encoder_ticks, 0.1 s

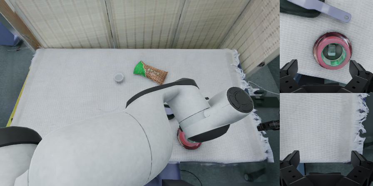R joints -20 -14 -23 -144 -7 132 -87, 325 -551 215, 1 0 -100, 8 -100 0, 85. L joints -27 18 -31 -115 12 129 -125, 329 -249 177, 0 0 -100, 26 -97 0, 85. Camera 194 -10 832, 40 0 -92, 3 -100 1
1815,1888,1791,407,1972,3547,1056,85,1743,2252,1692,742,2184,3521,629,85

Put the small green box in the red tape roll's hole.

1815,1888,1791,407,1972,3547,1056,85,1742,2258,1693,748,2186,3520,627,85
